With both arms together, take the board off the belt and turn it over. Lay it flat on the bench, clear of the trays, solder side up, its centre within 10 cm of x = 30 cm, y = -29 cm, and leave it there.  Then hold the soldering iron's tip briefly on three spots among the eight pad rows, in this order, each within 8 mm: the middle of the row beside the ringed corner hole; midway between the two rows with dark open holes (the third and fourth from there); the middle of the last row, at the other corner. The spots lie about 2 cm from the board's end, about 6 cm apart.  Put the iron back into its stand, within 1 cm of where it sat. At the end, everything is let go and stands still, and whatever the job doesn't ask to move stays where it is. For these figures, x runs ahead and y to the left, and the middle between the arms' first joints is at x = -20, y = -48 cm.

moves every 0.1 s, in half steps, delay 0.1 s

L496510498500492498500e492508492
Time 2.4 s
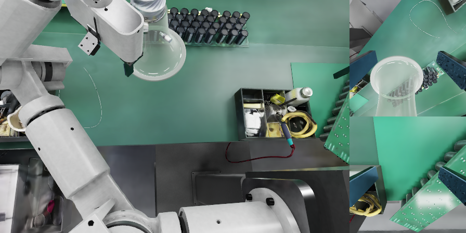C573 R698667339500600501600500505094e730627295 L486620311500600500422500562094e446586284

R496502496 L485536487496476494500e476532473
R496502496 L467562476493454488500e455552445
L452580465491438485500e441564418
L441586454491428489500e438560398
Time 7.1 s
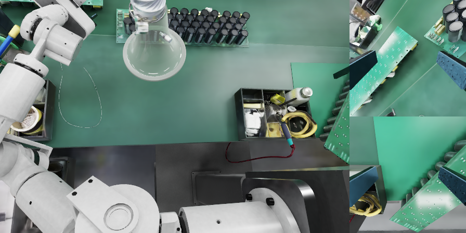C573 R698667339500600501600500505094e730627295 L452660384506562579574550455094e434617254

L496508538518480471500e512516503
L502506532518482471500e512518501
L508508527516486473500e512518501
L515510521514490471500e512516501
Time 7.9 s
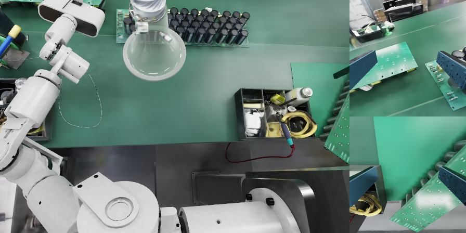C573 R698667339500600501600500505094e730627295 L456664396512538592597515481094e439624254

L538518496504504472500e510514499
L542520495504506472500e510514499
L543522491502506472500e510514499
L543524485500506474500e510516497
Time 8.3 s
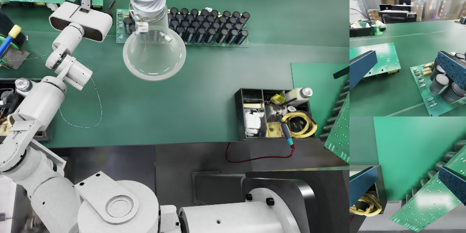C573 R698667339500600501600500505094e730627295 L465667395523531592597494478094e441627254

L545524483497508480500e510516497
L545524481495508478500e510512499
L541524478495510480500e508510498
L537524478495510482500e508510498
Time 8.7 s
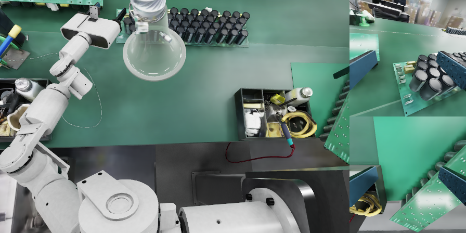C573 R698667339500600501600500505094e730627295 L474672391534528590593475473094e443630253

L535522480495508486500e506508498
L533520480495506486500e506508498
L529516482495506488500e506506498
L523514483495506488500e504506498
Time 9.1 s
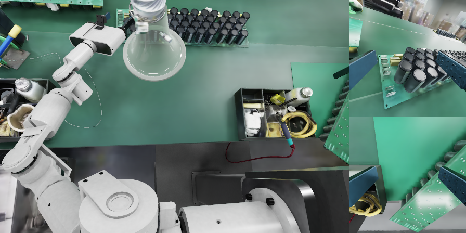C573 R698667339500600501600500505094e730627295 L481677387542527586588463469094e444631252

L517512487496506492500e504504500
L513510491496504496500e502502500
L508506494e502502498
Le500502498
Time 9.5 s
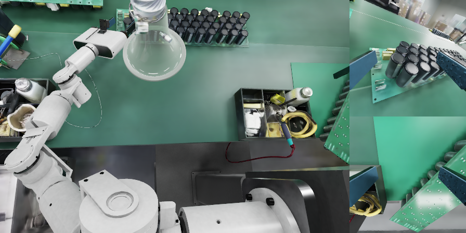C573 R698667339500600501600500505094e730627295 L485679384547527584584457467094e445632252

hold
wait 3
L506508508
L509516515
L509512511
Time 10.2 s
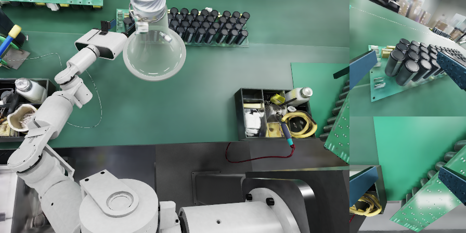C573 R698667339500600501600500505094e730627295 L486682384547528584584457467094e446633253

L509512513
L511518517
L509512513
L511510515
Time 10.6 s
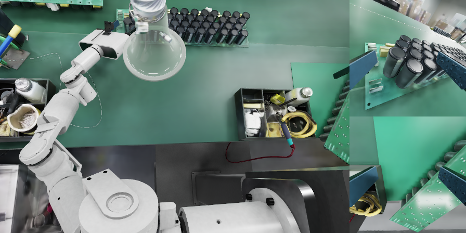C573 R698667339500600501600500505094e730627295 L488685387547528584584457467094e450635257

L513514519
L511508515
L511508515
L513510521
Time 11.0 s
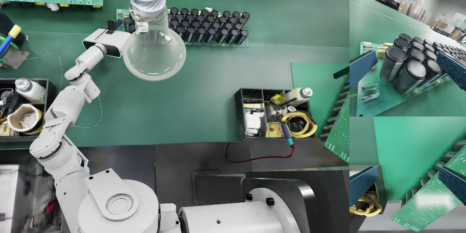C573 R698667339500600501600500505094e730627295 L490688390547528584584457468094e454636261

L511506517
L507502512
L507502512
L510500507
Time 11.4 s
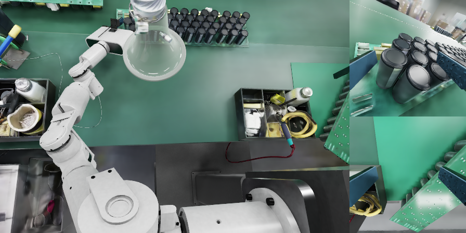C573 R698667339500600501600500505094e730627295 L492689394547528584584457467094e458636264

L510500499
L506502496
L504502498
L504502498
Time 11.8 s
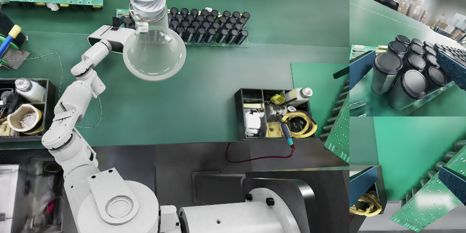C573 R698667339500600501600500505094e730627295 L493688395547528584584457467094e459637265

L506502498
L506502498500502498500
L508502496
L508500492
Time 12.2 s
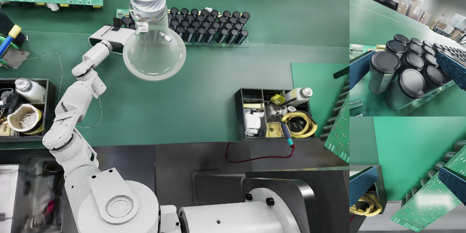C573 R698667339500600501600500505094e730627295 L494688394547527584584457467094e459637265

L507500490
L507502484500498500500
L509502481500496500500
L507504478498496498500
